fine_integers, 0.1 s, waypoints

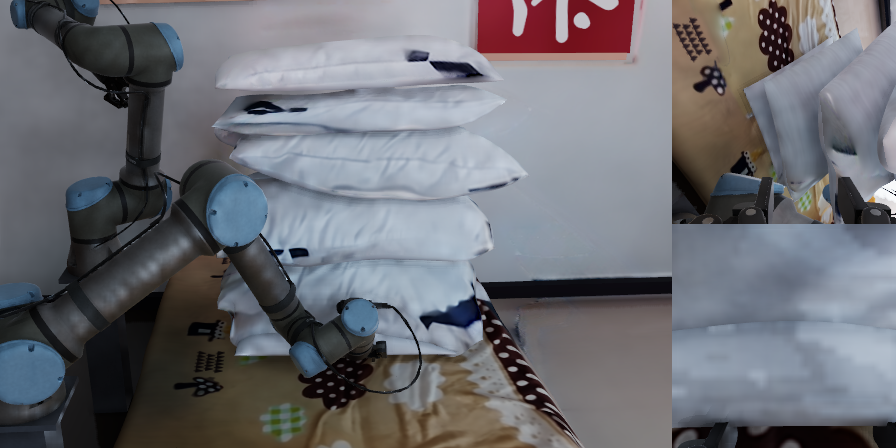R 653 17 20, 4 70 -71, 100 -7 -1, 88. L 99 571 528, 67 -32 -67, 61 -29 74, 46. Camera 487 -1535 950, 7 93 -35, 100 -8 0
65266,1703,1994,-18326,-17060,-7451,8760,9874,57134,52849,20078,12662,5605,4615

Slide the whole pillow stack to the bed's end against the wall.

65340,4405,2139,-18475,-16810,-7684,8760,9845,57144,52845,20046,12688,5583,4641
